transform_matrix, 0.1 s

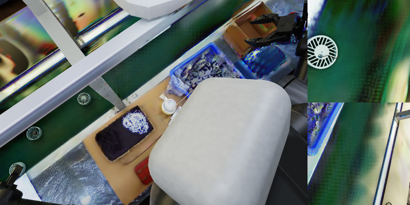R 265 -555 211, 72 41 -56, 47 -88 -3, 92. L 424 643 71, 54 20 -82, 35 -94 0, 92. Camera 157 50 852, 17 -13 -98, -62 -78 0
right matrix: 0.504 0.474 0.722 0.265 0.244 -0.880 0.407 -0.555 0.828 -0.030 -0.559 0.211; gripper: 0.092
left matrix: 0.765 0.346 0.543 0.424 0.285 -0.938 0.197 0.643 0.578 0.004 -0.816 0.071; gripper: 0.092

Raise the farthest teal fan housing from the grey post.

left matrix: 0.764 0.347 0.544 0.428 0.287 -0.938 0.195 0.644 0.578 0.007 -0.816 0.066
